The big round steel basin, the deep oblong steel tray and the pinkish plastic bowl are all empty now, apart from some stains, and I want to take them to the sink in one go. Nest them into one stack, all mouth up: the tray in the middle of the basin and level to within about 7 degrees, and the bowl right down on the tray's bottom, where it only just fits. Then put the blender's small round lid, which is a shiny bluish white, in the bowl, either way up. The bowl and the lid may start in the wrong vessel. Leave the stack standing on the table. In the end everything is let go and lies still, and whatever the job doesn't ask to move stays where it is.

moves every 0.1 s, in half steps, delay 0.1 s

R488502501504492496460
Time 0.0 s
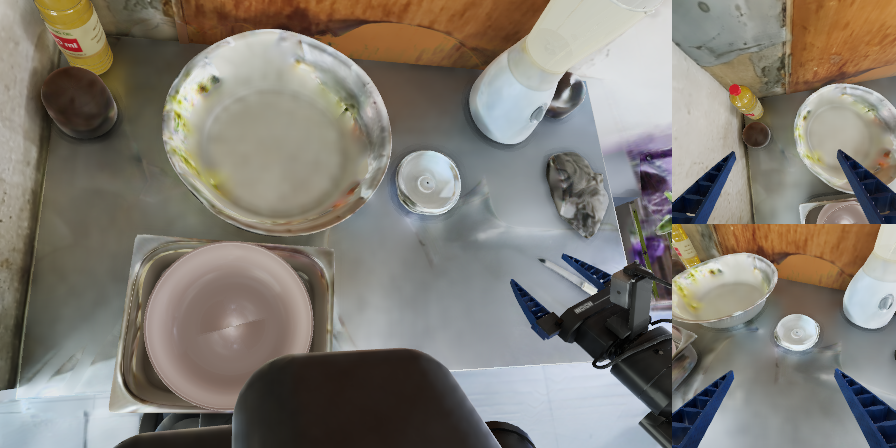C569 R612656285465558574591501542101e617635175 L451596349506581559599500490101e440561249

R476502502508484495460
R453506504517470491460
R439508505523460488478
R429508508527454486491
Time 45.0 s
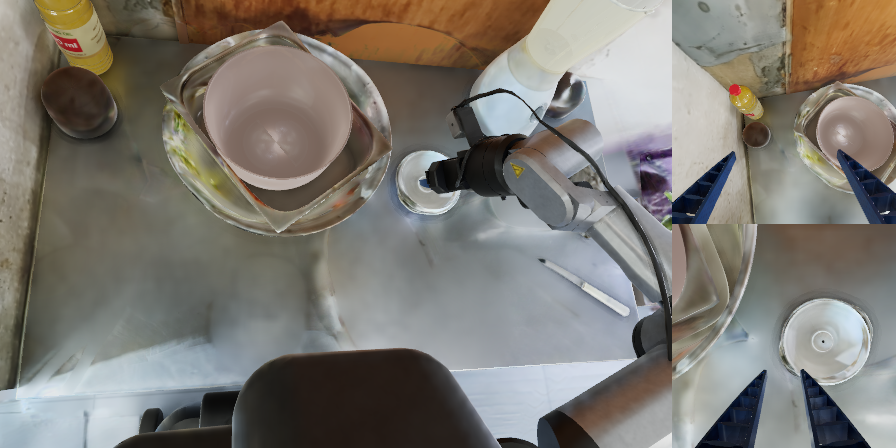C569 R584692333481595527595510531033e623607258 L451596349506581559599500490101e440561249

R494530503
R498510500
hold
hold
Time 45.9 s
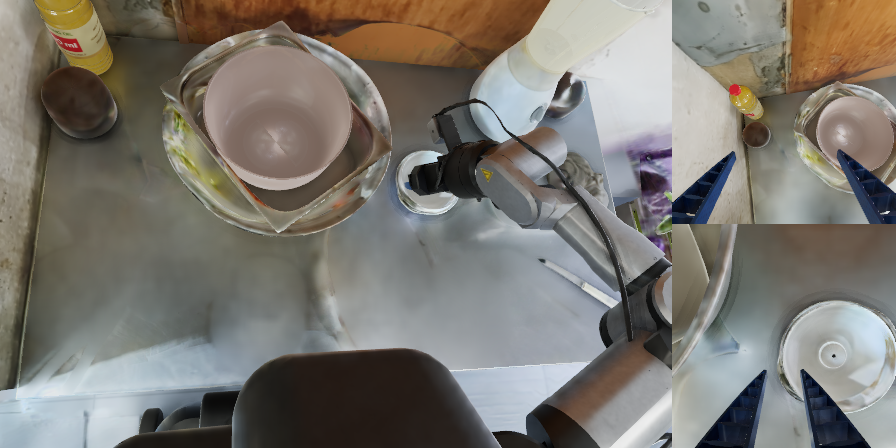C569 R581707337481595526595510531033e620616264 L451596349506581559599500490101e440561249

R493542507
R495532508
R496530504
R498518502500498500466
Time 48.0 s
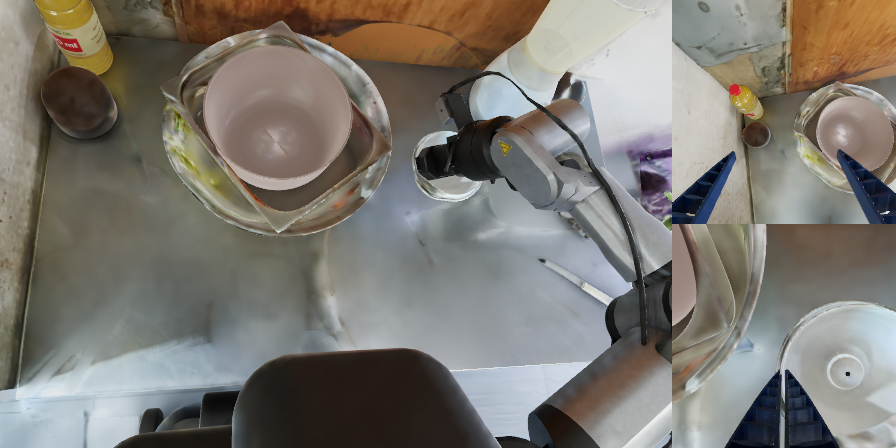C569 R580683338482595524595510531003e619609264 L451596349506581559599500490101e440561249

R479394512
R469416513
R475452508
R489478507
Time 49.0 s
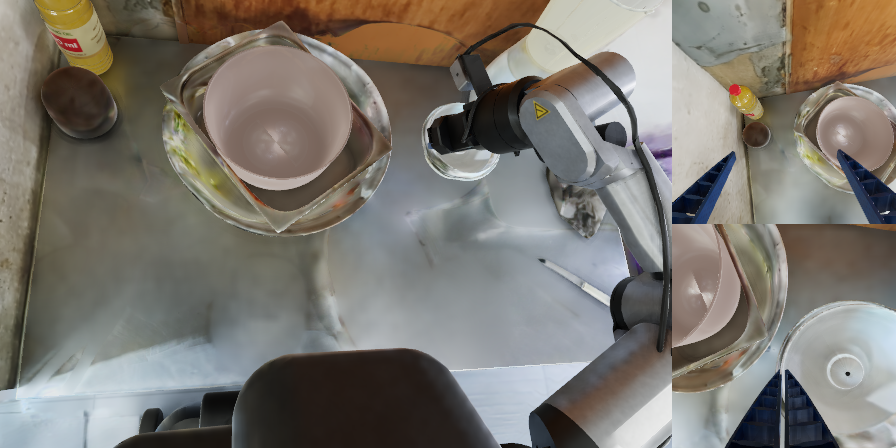C569 R576667339481595526594511531003e618604265 L451596349506581559599500490101e440561249

hold
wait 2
R486486503
R469472505
R435474512500496500498
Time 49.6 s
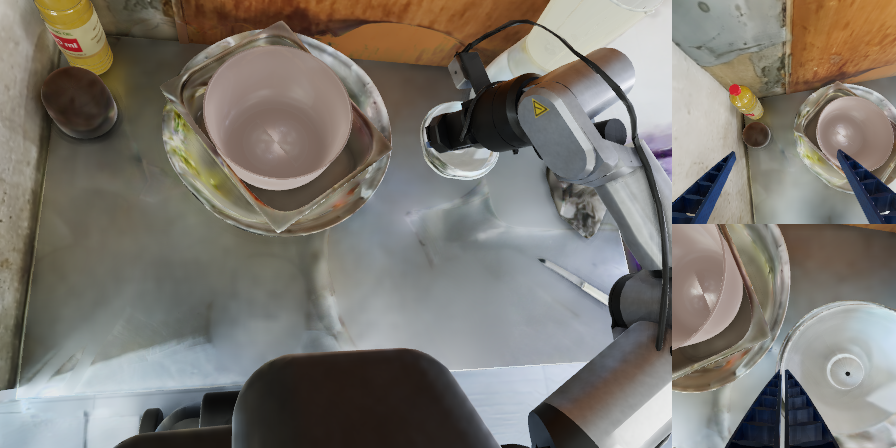C569 R572664340481595526594510531003e615604267 L451596349506581559599500490101e440561249

R410484514500492498498
R392494515500488498498
R388498517500486500498
R386500516498486500498e424488546
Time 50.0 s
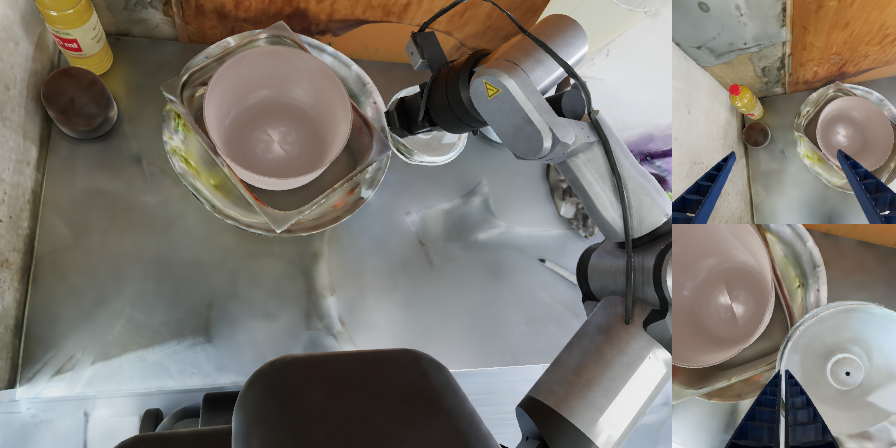C569 R555662342480595524592510537003e606604275 L451596349506581559599500490101e440561249

R388500517498488498498e416484541
R388498517500488498498
R386498516500488500498
R386500516500488500498
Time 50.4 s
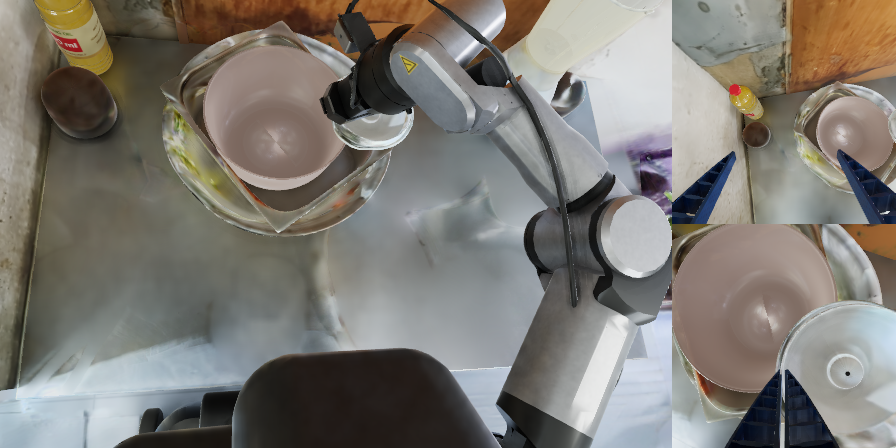C569 R531662346479595522589510545003e588602283 L451596349506581559599500490101e440561249

R386500516500488498498
R396516515500490498498
R402532514500492498498
R437562509
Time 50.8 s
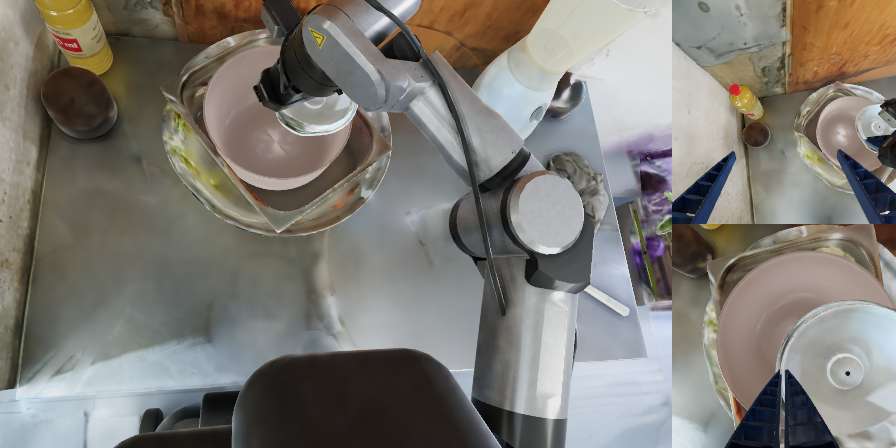C569 R506665349478596519584509553003e565605287 L451596349506581559599500490101e440561249

R465582505500498500498
R496598502
R502600498
R504598496e500542502
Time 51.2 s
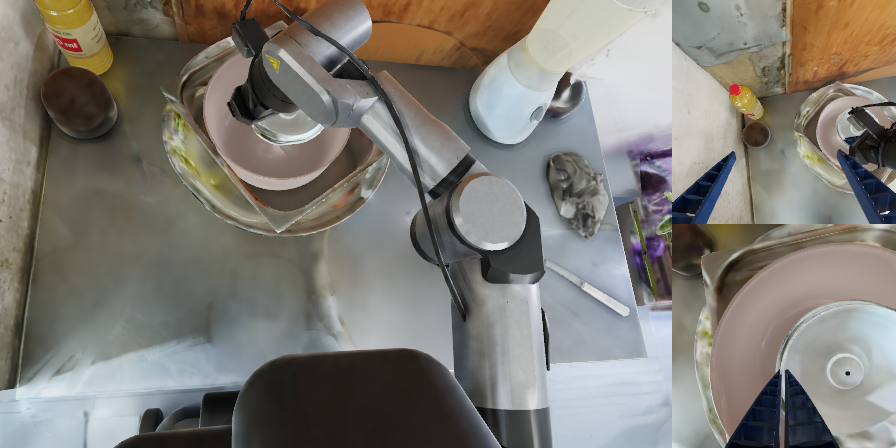C569 R501680350477595520584509554003e558612288 L451596349506581559599500490101e440561249

R502596496
R504576496
R506558499
R504542500
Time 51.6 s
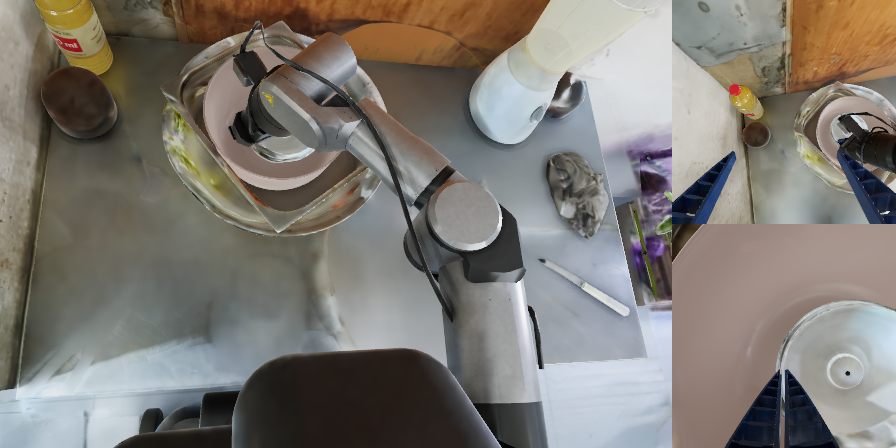C569 R501697350477595519583509555003e557620287 L451596349506581559599500490101e440561249

R504534500
R502520500
R502508500
R502504500500500500518
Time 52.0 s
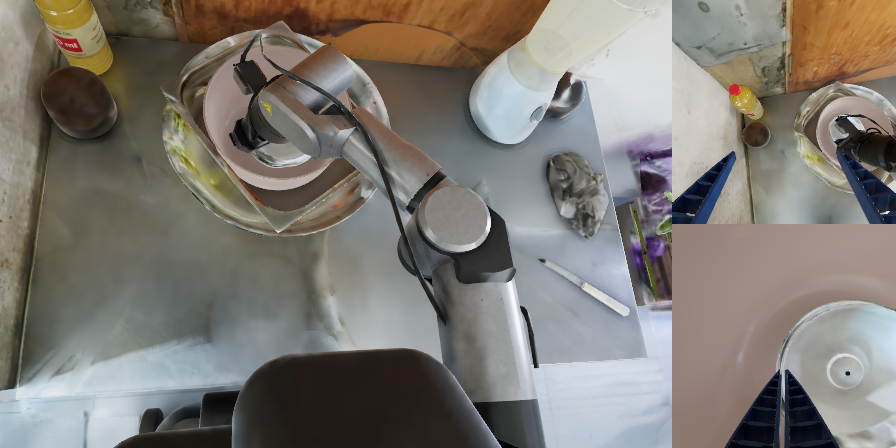C569 R501701350477596519583509554003e557622287 L451596349506581559599500490101e440561249

R504502500500500500518
R504502500500500500512
R504504500
hold
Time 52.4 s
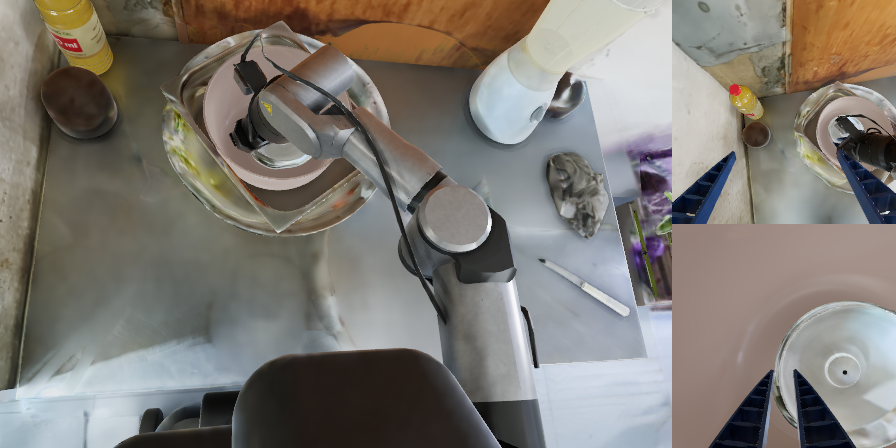C569 R501702350477595519583509554019e557622287 L451596349506581559599500490101e440561249

hold
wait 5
R504480496
R509462493
R515430489
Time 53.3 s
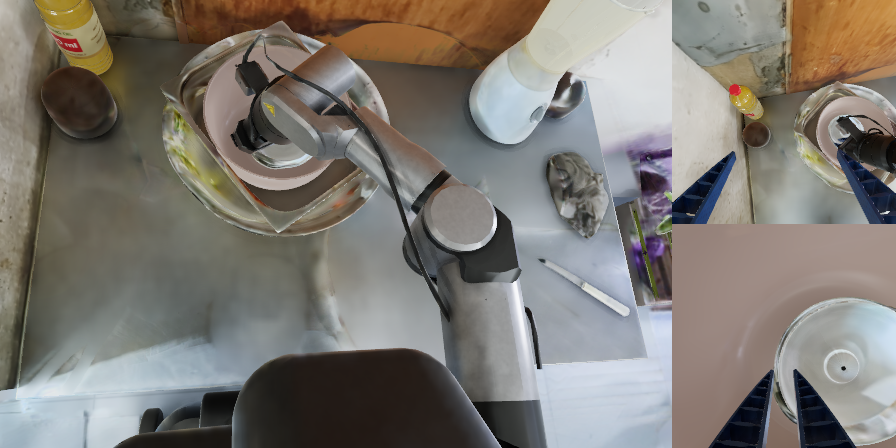C569 R503699349478596519584509554019e560619288 L451596349506581559599500490101e440561249

R517408483
R519388484
R522382480
R527386466502500500540
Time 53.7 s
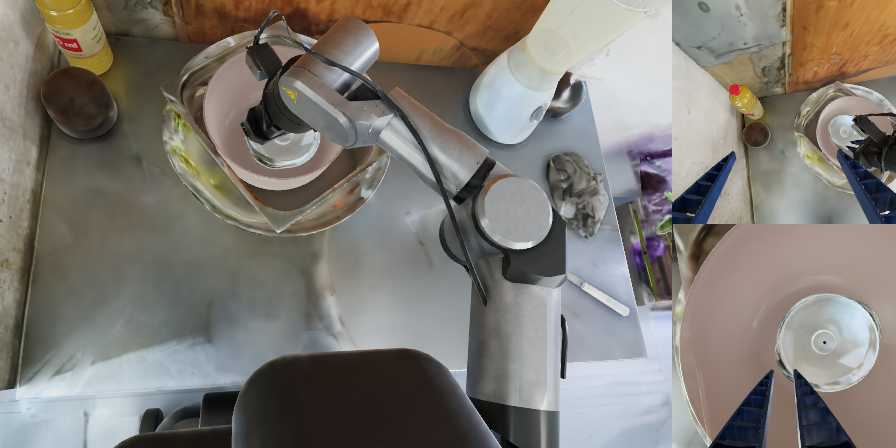C569 R507682345478596519584509554019e569611288 L451596349506581559599500490101e440561249

R530394452502500500540
R532428434500498500540
R531456422500498502540
R526480434500498500534
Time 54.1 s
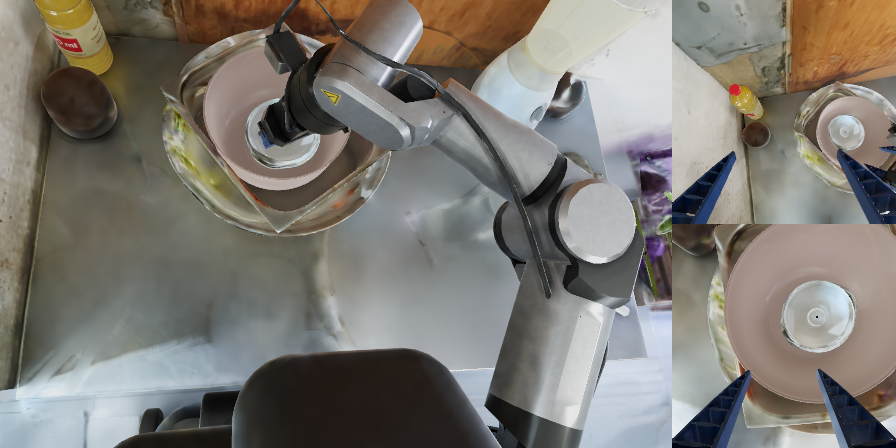C569 R514664334478596519584509553075e581600285 L451596349506581559599500490101e440561249

R518488455502498500517
R508494477500498500505e517480489
R501496494e503484494
R500496502
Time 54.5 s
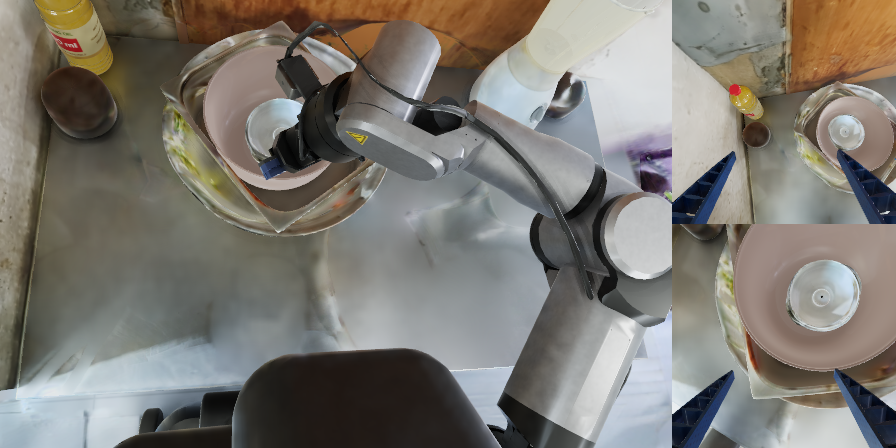C569 R517662326478596518583509554100e588597282 L451596349506581559599500490101e440561249

R500496502
hold
hold
hold
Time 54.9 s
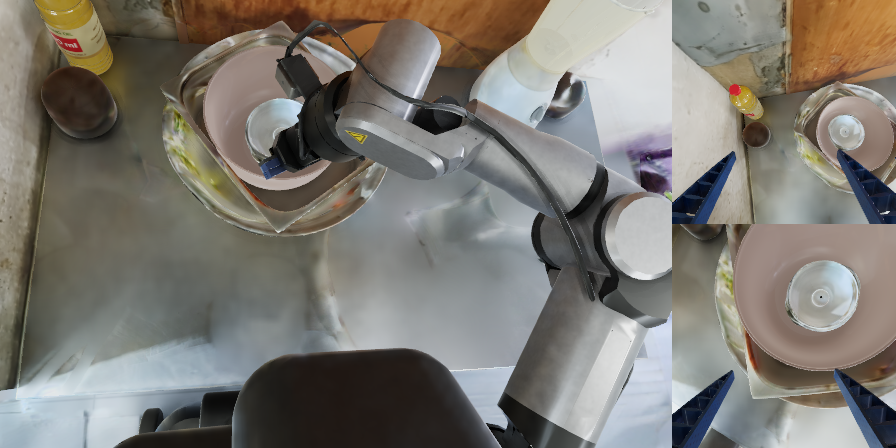C569 R517662326478596519583509554100e588596282 L451596349506581559599500490101e440561249

hold
hold
hold
hold
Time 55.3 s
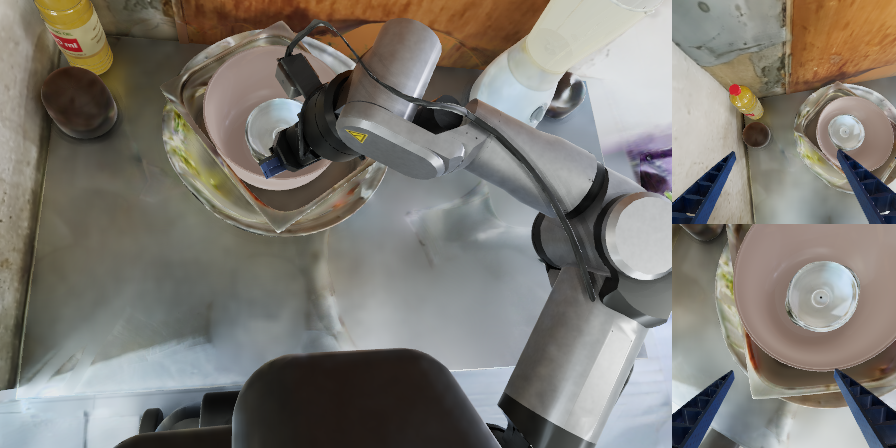C569 R517662326477596519583509554100e588596282 L451596349506581559599500490101e440561249

hold
hold
hold
hold
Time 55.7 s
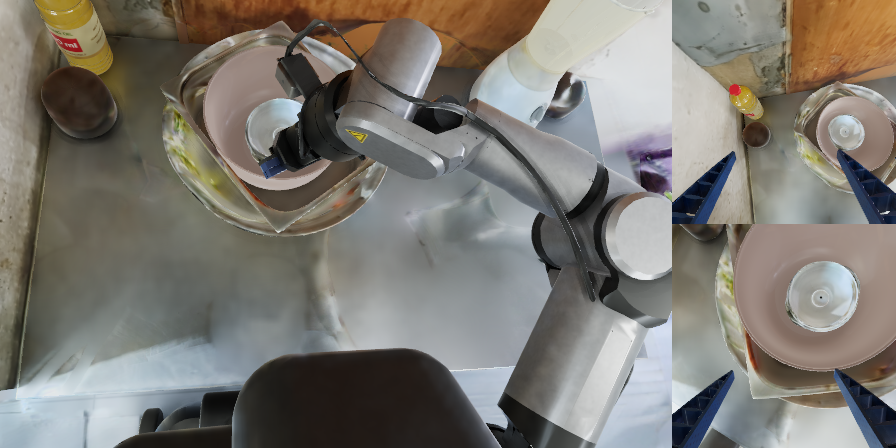C569 R517662326477596519583509554100e588596282 L451596349506581559599500490101e440561249

done
